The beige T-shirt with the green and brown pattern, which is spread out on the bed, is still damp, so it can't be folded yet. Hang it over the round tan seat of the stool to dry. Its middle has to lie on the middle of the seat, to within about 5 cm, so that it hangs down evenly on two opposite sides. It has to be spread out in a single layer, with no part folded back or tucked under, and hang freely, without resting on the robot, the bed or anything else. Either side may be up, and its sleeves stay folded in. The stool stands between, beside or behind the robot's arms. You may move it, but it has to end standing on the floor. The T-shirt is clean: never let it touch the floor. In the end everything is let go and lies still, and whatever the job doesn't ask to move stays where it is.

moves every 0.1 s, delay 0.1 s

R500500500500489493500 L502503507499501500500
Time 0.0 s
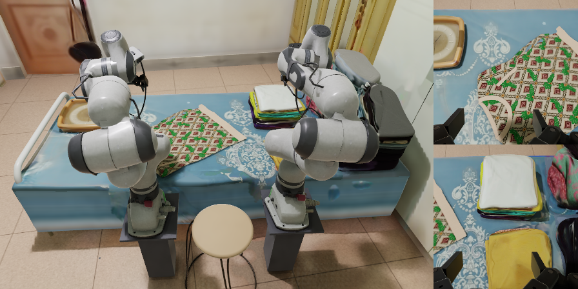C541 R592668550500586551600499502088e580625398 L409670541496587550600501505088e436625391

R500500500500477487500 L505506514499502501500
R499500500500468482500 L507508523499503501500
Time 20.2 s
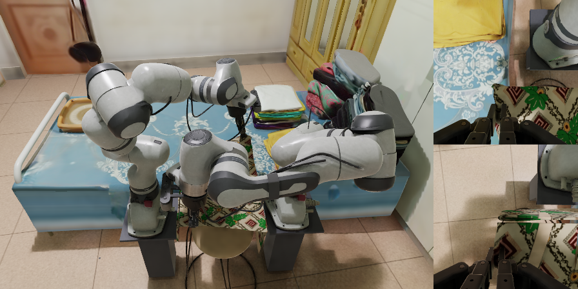C541 R482704384490600500494500600009e607634397 L532702498523597501504500400010e435607416

R499504475500500497491 L500506475499500504490
R499505469501501497491 L503505468500500504490
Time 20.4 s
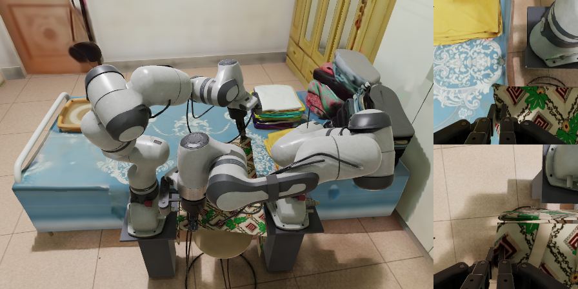C541 R483704379493600499494501600009e606634397 L532704493521598499504498400010e434608414

R499504477 L501502477
R498504485500501499491 L498505485500500502490
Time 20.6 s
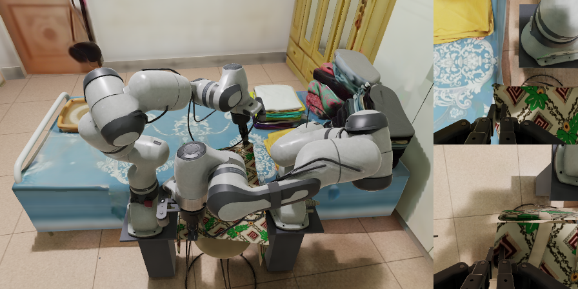C541 R483705375494600500494499600009e605634396 L533704488520598500504500400010e433609412

R498505487 L499507487
R498506487 L499507487
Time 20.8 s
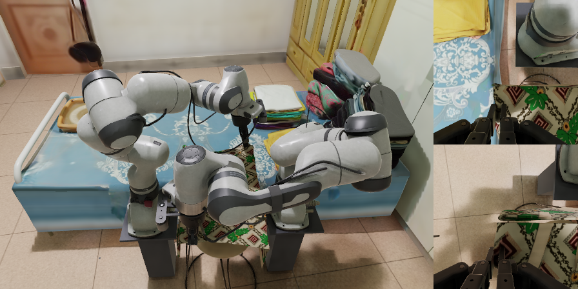C541 R484706371495600500495500600009e604634396 L534705484519598500504499400010e432609411

R498505490500500499491 L499505490
R498503493 L498505493
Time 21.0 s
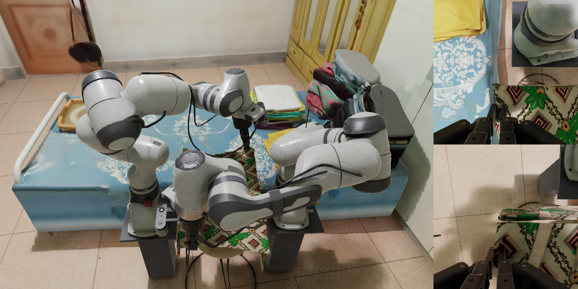C541 R484707369495600500495499600009e603634395 L534706483519598500504499400010e431609410

R497503494 L499504493500500501490
R497503493 L498504493
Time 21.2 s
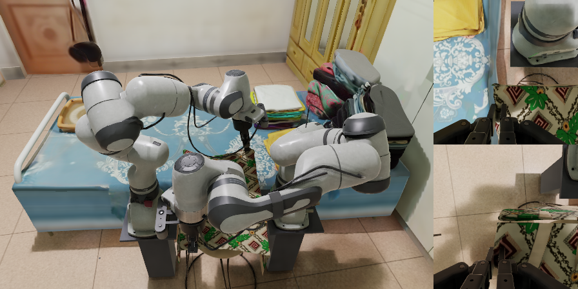C541 R484707367496600500495499600009e603635395 L534707481519598500504499400010e431610410

R498503493 L498503493
R498503493 L498503493500500501490
